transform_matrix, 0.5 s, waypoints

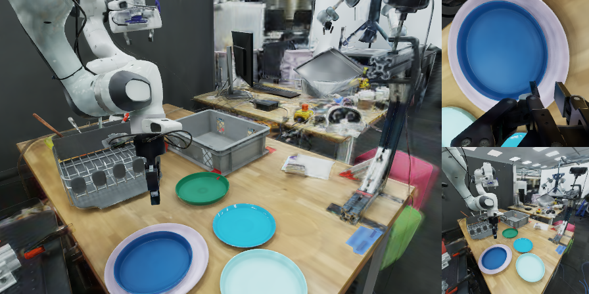R 415 49 123, -18 -30 -94, 35 87 -34, 25. Camera 238 -531 540, 50 75 -43, 81 -58 -5
matrix: -0.921 0.346 -0.181 0.415 0.386 0.874 -0.295 0.049 0.056 -0.342 -0.938 0.123; gripper: 0.025

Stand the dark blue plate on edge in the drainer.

matrix: -0.927 0.347 -0.145 0.393 0.376 0.860 -0.344 0.046 0.006 -0.373 -0.928 0.046
